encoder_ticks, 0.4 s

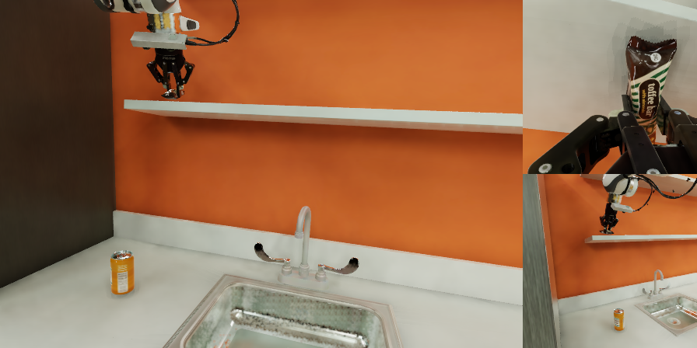R joints 15 16 -6 -75 3 116 -7, 732 141 544, 41 10 -91, -24 97 0, 25. Camera -87 -352 453, 96 25 -16, 26 -97 5
2222,2229,1982,1191,2084,3373,1970,25

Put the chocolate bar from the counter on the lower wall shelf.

2223,2213,1982,1140,2082,3418,1970,0
